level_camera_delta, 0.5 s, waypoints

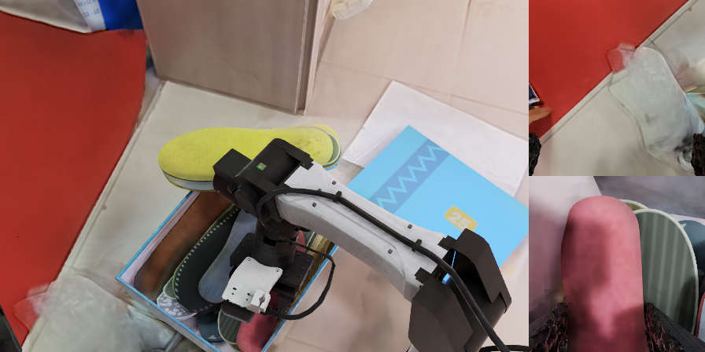R 4 764 196, -12 88 -47, -91 9 39, 50. L -340 617 112, -22 88 42, 88 0 47, 94. Camera 918, 0 88 47, 100 -1 0

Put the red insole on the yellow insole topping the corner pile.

R498490504504518497496
